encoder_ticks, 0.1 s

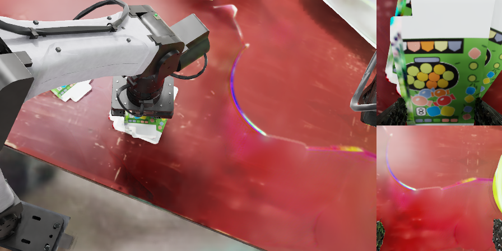R joints -13 77 100 -85 -6 -13, 274 -266 311, 47 0 -88, 2 -100 1, 94. L joints -32 101 66 -56 -2 -51, 258 68 46, 0 3 -100, 32 -95 -3, 59. Camera -1 -2 705, 37 -3 -93, 30 -94 15
1899,2925,3180,1081,1983,1901,94,1681,3199,2801,1412,2030,1466,59

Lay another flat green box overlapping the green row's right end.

1899,2925,3180,1081,1983,1901,94,1612,3287,2887,1409,2005,1581,53
